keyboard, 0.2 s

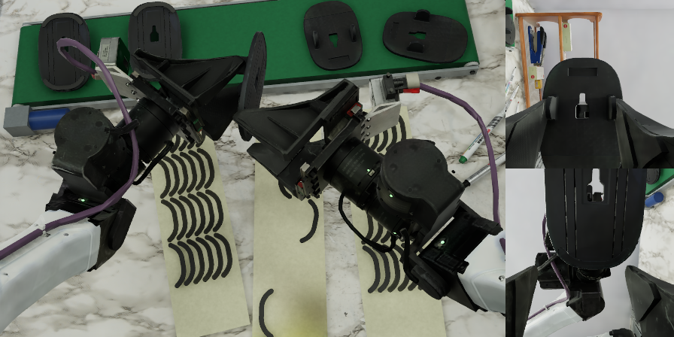R -50 607 294, -72 1 69, 5 100 4, 87. L -81 618 373, 66 -4 75, -4 -100 -2, 65. Camera 852, -9 92 38, 100 9 0

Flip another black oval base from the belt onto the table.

R> a1 w7 L> f1 w1 x14
